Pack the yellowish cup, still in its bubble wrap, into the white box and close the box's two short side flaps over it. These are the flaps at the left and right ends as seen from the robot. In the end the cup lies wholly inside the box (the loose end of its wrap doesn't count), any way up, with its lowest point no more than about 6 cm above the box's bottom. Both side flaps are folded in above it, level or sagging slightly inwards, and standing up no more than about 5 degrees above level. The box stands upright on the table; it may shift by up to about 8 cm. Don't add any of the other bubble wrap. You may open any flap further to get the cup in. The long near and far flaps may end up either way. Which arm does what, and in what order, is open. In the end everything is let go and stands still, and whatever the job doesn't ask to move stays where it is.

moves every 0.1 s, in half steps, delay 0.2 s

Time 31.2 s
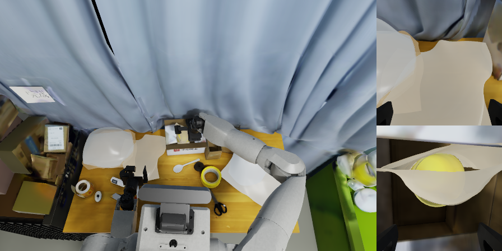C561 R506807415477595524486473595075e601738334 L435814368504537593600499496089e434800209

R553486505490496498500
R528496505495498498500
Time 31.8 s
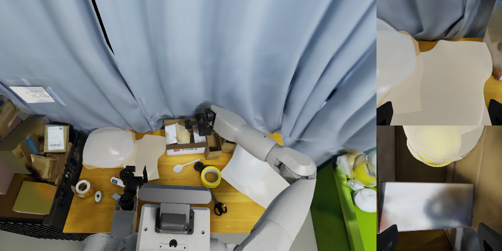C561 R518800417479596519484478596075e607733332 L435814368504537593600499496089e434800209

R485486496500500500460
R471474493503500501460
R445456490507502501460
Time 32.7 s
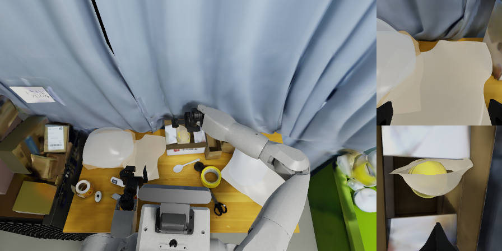C561 R502790414478594524485472595000e601731336 L435814368504537593600499496089e434800209

R436526485
R446542487493498499500
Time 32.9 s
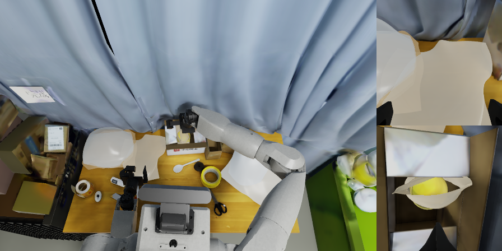C561 R494791412477594525485471595000e596733339 L435814368504537593600499496089e434800209

R457556491488498497500
R464560494488498497500
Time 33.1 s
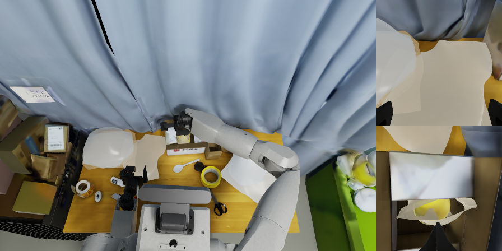C561 R488792411477594524485472595000e593734340 L435814368504537593600499496089e434800209

R476566491490498498500
R490572493494498501500
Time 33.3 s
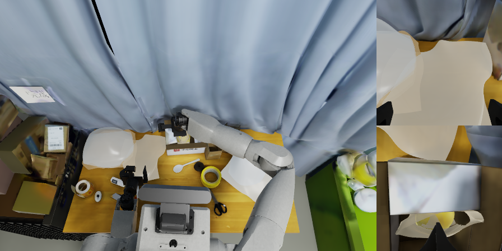C561 R485799411479596521484476596000e587737342 L435814368504537593600499496089e434800209

R498562496
R503552497
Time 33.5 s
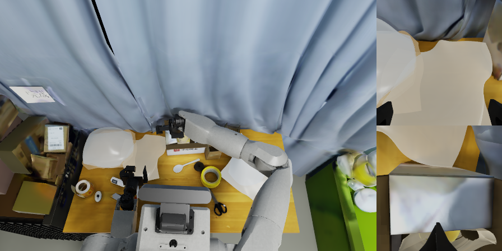C561 R482804410479596518483478596000e584739342 L435814368504537593600499496089e434800209

R502522499
R500504500
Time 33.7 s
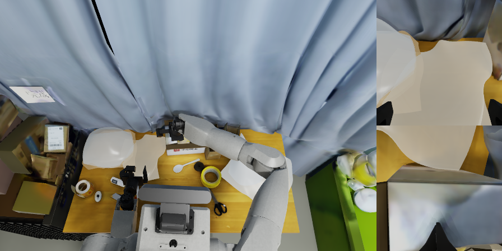C561 R482811409479596516483480596000e583742341 L435814368504537593600499496089e434800209

R497456503
R497418503
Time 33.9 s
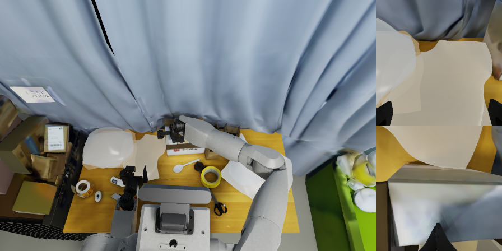C561 R483814409479597516483481597000e583744341 L435814368504537593600499496089e434800209

R499408507
R503420512
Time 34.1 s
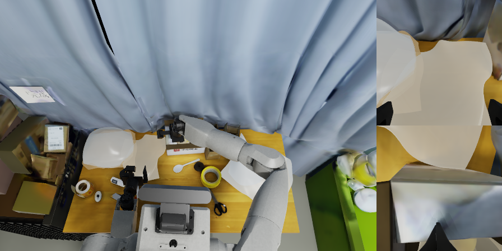C561 R482810408479597515482481597000e583742341 L435814368504537593600499496089e434800209

R507462506
R507494501
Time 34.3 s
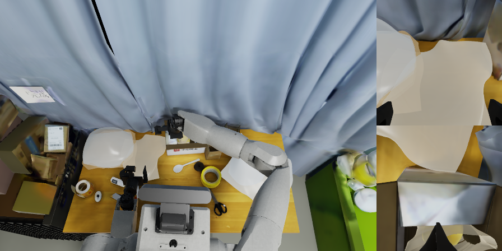C561 R481800409478596516482479596000e584738343 L435814368504537593600499496089e434800209

R505506498
R504504498
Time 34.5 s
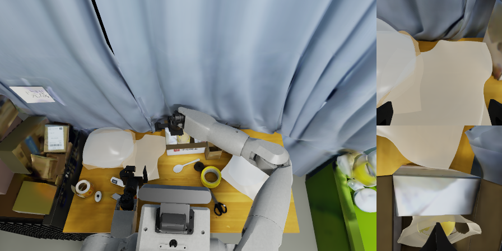C561 R481796410478596517482479596000e585735343 L435814368504537593600499496089e434800209

R504502498
R504502498
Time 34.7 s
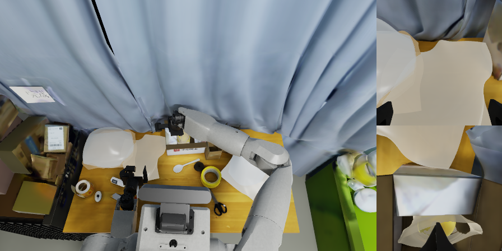C561 R481797410478596517482479596000e585735343 L435814368504537593600499496089e434800209

R504502498
hold
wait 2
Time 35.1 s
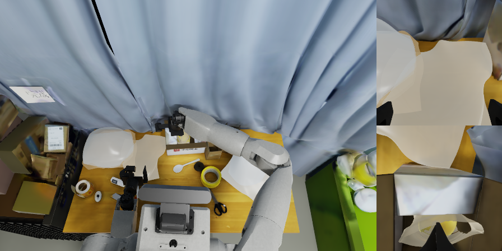C561 R482797410478596517483479596000e585735343 L435814368504537593600499496089e434800209

hold
R506492493499502503540
R511484486500502504540
R529464467499502513540
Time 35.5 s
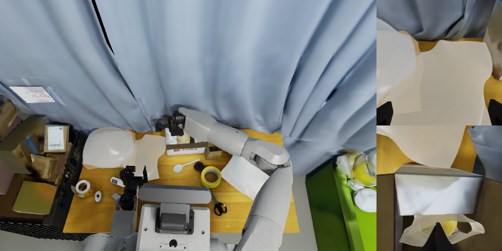C561 R482797409478596517483479596004e585735343 L435814368504537593600499496089e434800209

R543448454498504521540
R565446436496506526540
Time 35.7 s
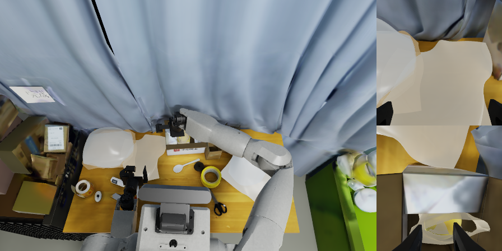C561 R483795407476596516483480597036e589736341 L435814368504537593600499496089e434800209

R577456426497508528533
R584468410498508534516e627524393
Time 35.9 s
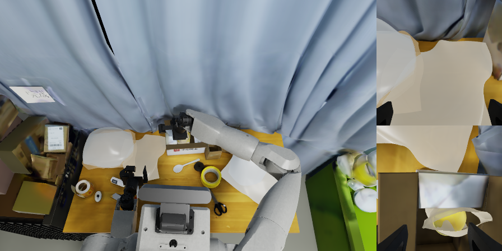C561 R486788401468593516486479597065e596736337 L435814368504537593600499496089e434800209

R589474395496508539505e634526370
R592476393496508539500e631522358
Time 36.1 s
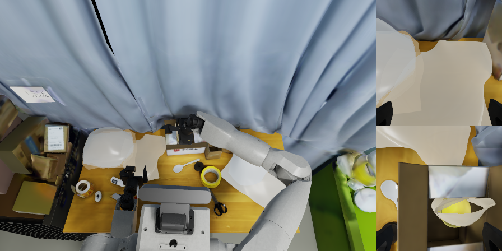C561 R492783396460590516491478597086e606738330 L435814368504537593600499496089e434800209

R594476392496510541500e628514346
R580480409498508534500e607504367
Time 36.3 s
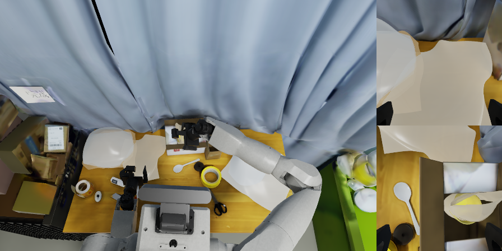C561 R497782389452587516494479598088e614740322 L435814368504537593600499496089e434800209

R567486424498508525500e584498388
R545494449498506516500e554496425
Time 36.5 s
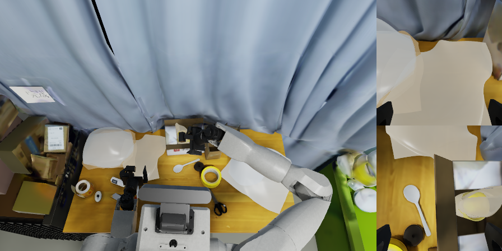C561 R502780383445582516498479598088e622741313 L435814368504537593600499496089e434800209

R524500476499502507500e526496464
R505502498
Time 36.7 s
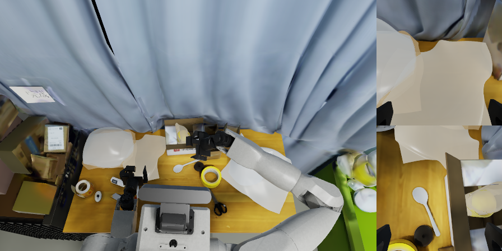C561 R508779376439578517502480598088e629741305 L435814368504537593600499496089e434800209

R496498502
R497498503
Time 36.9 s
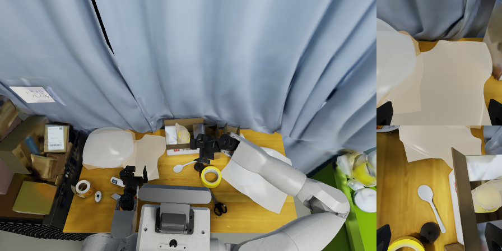C561 R510779374438577517503481598088e632741301 L435814368504537593600499496089e434800209

R495496504
R496498502
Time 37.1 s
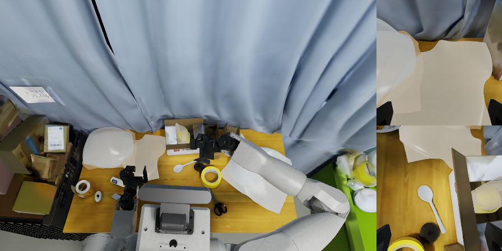C561 R510779374438577517503481598088e631741301 L435814368504537593600499496089e434800209

hold
hold
hold
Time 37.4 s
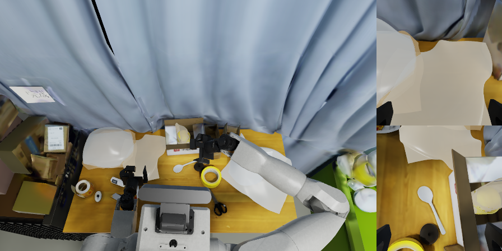C561 R510779374438576517502481598088e631741301 L435814368504537593600499496089e434800209

hold
hold
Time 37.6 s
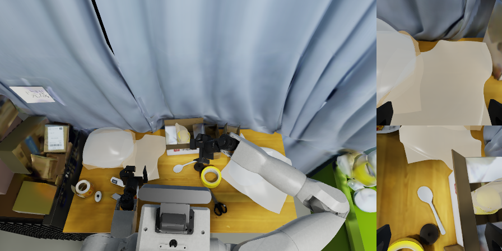C561 R510779374438576517502481598088e631741301 L435814368504537593600499496089e434800209

hold
hold
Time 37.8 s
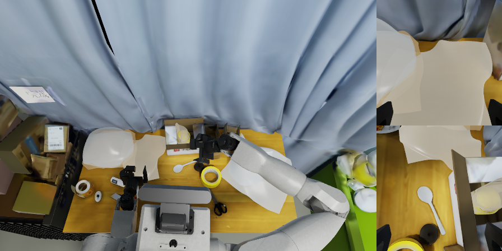C561 R509779374438576517502480598088e631741301 L435814368504537593600499496089e434800209

hold
hold
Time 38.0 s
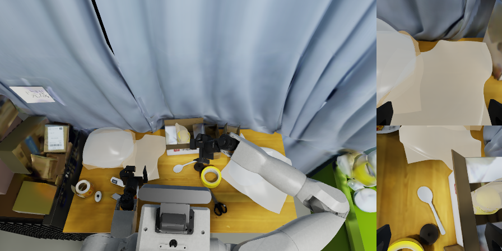C561 R509779374438576517502480598088e631741301 L435814368504537593600499496089e434800209

hold
hold
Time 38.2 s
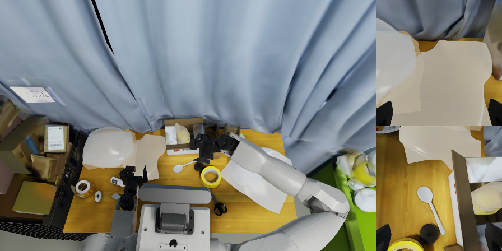C561 R509779374438576517502480598088e631741301 L435814368504537593600499496089e434800209

hold
hold
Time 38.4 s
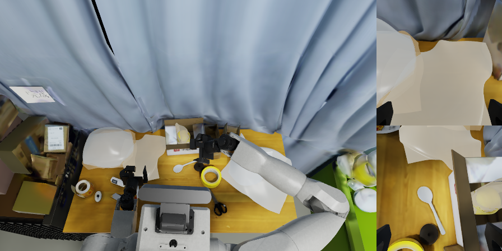C561 R509779374438576517502480598088e631741301 L435814368504537593600499496089e434800209

done
